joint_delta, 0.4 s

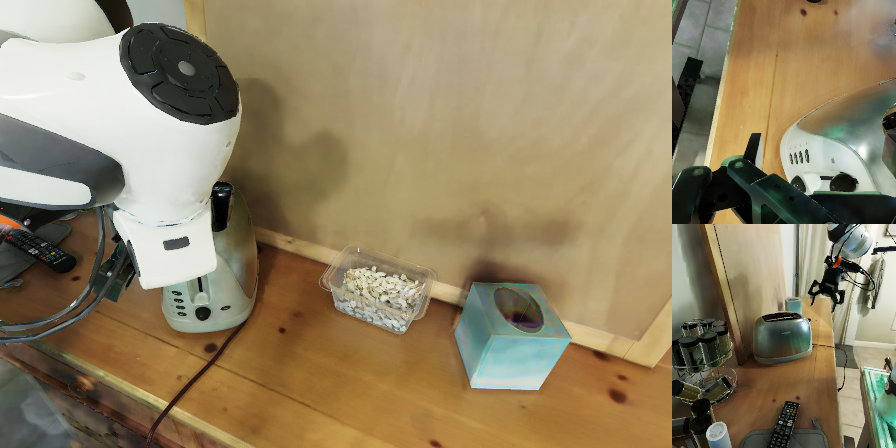R joints -22 -23 -24 -139 22 97 25, 315 -166 215, 17 58 -80, 93 17 32, 88. Camera 93 -550 549, 73 34 -59, 46 -89 5

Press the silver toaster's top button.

R444515451452574529591500
